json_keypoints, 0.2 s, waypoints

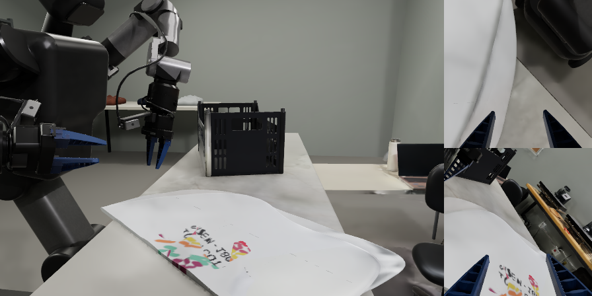R 244 -258 189, 74 66 -15, 55 -46 70, 60. L 258 28 93, -15 -19 -97, -75 67 -2, 48. Camera 590 -854 337, -14 97 -21, 99 15 0
{"right": {"points": [155.8, -337.3, 207.2, 222.2, -239.9, 161.3, 266.1, -276.3, 216.9]}, "left": {"points": [275.7, 50.7, 209.4, 232.4, 50.6, 92.4, 283.5, 5.0, 93.5]}}

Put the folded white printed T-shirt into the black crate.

{"right": {"points": [156.3, -337.5, 208.0, 221.8, -239.7, 161.6, 266.8, -276.4, 216.8]}, "left": {"points": [267.2, 41.5, 196.8, 222.5, 42.0, 80.8, 269.7, -3.0, 80.7]}}
